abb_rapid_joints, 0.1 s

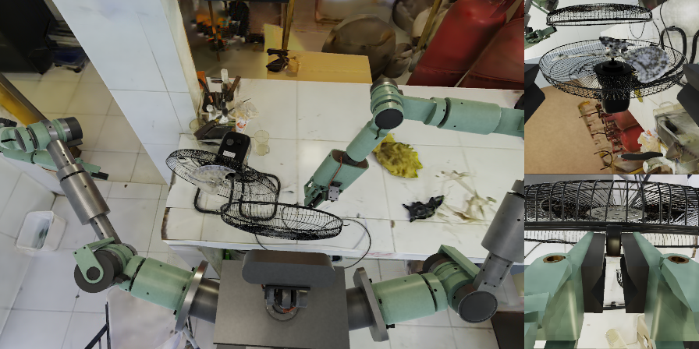R joints 46 61 -6 -97 145 74 -100, 228 -81 460, -16 32 -93, -2 95 33, 9. L joints -24 39 -51 60 -55 132 -100, 330 586 359, -10 -97 -23, 21 21 -95, 75. Camera -114 37 1235, 47 3 -88, 6 -100 0
T_ROB_R: MoveAbsJ [46.1,60.7,-5.5,-96.7,145.1,73.6,-99.8], vmax, fine, tool0;
T_ROB_R: g_MoveTo 9.4;
T_ROB_L: MoveAbsJ [-24.4,39.1,-51.2,59.7,-55.4,132.0,-100.4], vmax, fine, tool0;
T_ROB_L: g_MoveTo 75.4;

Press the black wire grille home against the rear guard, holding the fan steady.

T_ROB_R: MoveAbsJ [45.1,61.2,-4.2,-96.7,143.9,71.9,-97.9], vmax, fine, tool0;
T_ROB_R: g_MoveTo 0.0;
